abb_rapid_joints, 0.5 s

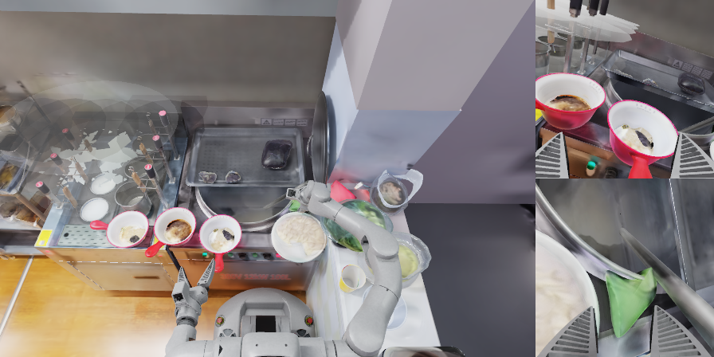R joints 11 -37 -92 -83 16 -52 45, 692 -162 101, 38 7 -92, 92 -17 37, 63. L joints 142 -18 -10 -168 -17 31 -11, 351 266 203, 93 1 -38, 13 -95 29, 119. Camera -94 25 1429, 57 -2 -82, -1 -100 2
T_ROB_R: MoveAbsJ [10.5,-36.7,-91.8,-83.1,16.0,-51.6,45.4], vmax, fine, tool0;
T_ROB_R: g_MoveTo 63.4;
T_ROB_L: MoveAbsJ [142.0,-17.6,-9.9,-167.8,-16.5,31.0,-10.8], vmax, fine, tool0;
T_ROB_L: g_MoveTo 118.8;

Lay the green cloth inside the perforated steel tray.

T_ROB_R: MoveAbsJ [7.2,-37.6,-86.7,-84.0,20.2,-55.3,41.0], vmax, fine, tool0;
T_ROB_R: g_MoveTo 70.9;
